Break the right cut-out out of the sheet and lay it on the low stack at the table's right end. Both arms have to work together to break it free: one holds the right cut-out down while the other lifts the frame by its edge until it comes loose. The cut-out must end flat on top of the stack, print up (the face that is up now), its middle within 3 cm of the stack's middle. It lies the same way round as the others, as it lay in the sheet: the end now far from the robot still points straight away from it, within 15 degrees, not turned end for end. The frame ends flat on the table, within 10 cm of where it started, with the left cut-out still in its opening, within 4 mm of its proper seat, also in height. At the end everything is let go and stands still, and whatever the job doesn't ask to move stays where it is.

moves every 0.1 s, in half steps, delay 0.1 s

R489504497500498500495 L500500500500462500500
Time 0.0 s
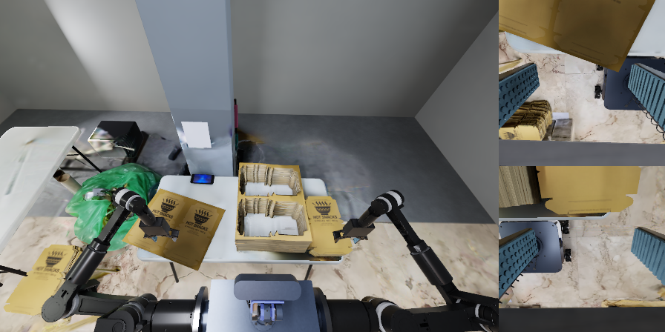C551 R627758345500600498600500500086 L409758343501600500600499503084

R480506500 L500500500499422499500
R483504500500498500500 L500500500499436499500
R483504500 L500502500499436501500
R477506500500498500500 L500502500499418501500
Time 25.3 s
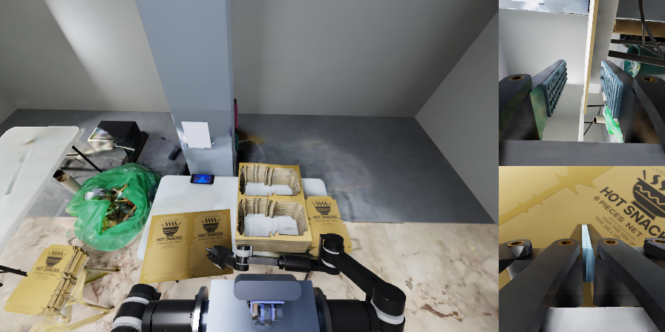C551 R452812349443571541556496583000 L385820301485500599507600501035

R499500504501500501500 L500504500499500504500
R499502504 L499504499500500506500
R500502506 L499504499
R499500504503500500500 L500504500500500503500
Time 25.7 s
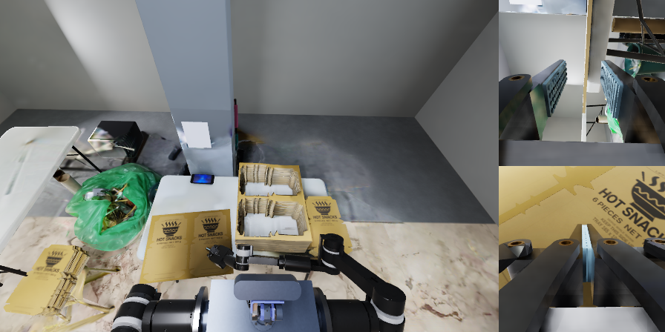C551 R452812350443570542555496583000 L385821301485500599504600500035

R499500504 L500504500499500504500
R499502504 L500504500500500506500
R500502506 L500504500
hold
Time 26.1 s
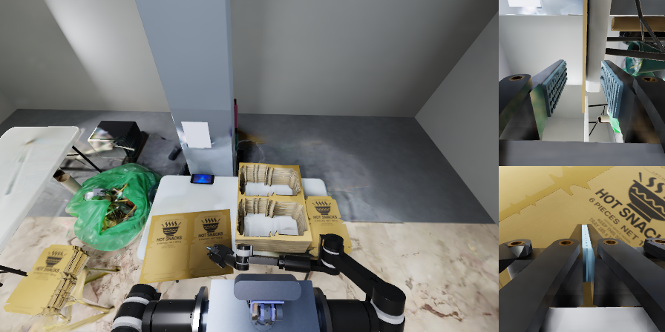C551 R452812352443570543556495583000 L385822301485500599501600500035

hold
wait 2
L497500511
L495500524
L497500528
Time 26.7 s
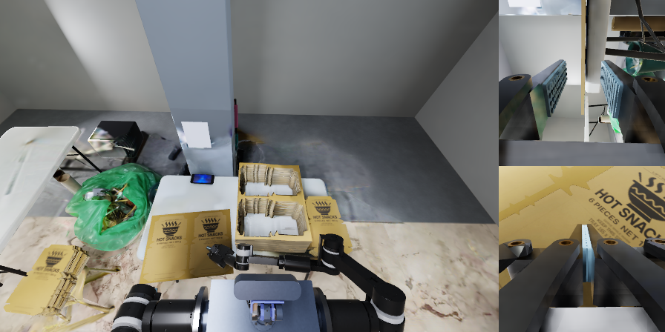C551 R452812352443570543556495583000 L385822302485500599500600500035

L497500528
L495498527
L495498527499498501496
L495500527
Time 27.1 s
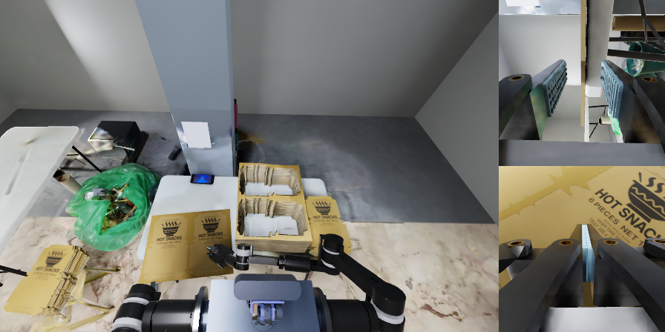C551 R452812352443570543556495583000 L384822308484500599500600500035

L495500527
L497498520
L497498520
L497500523
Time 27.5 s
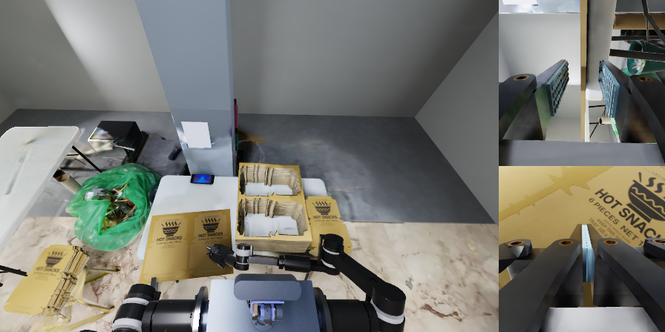C551 R452812352443570543556495583000 L384822313484500599500600500031

L497500520
L497500517
L497500508500500500468
L499500501500500500468
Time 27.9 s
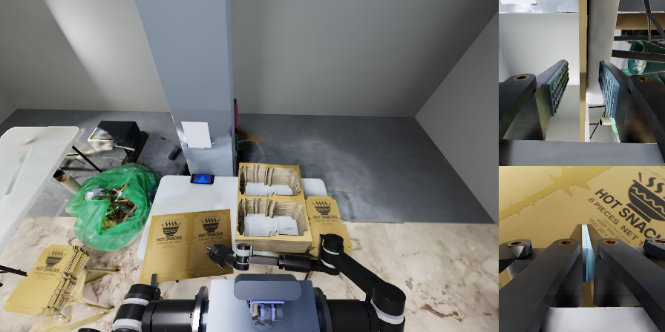C551 R452812352443570543556495583000 L383822317484500599500600500019

L500500500500500500481
hold
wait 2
L501488499
L501476499
